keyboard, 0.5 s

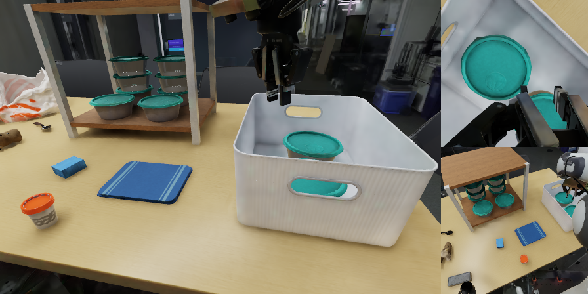R 110 124 453, 9 100 -1, -45 5 89, 34. Camera 338, -1 46 89, 100 2 0

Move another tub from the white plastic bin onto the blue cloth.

> d7 f91 s4 e2 j2 x1
